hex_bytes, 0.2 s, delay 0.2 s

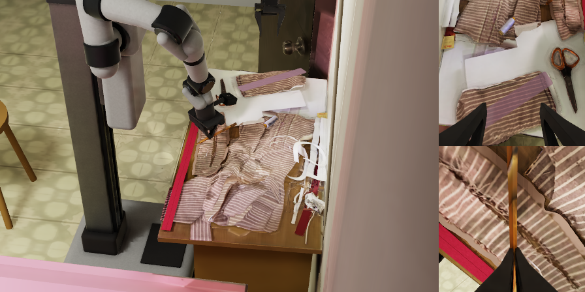R -28 1405 1728, 13 98 11, 64 0 -77, 2. L 164 1247 2068, -4 77 -64, -100 0 6, 51. Base. Camera 1453, 0 64 77, 100 0 0

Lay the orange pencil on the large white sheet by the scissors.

8068057F5800800800FFF8008008008008008006C7800800800
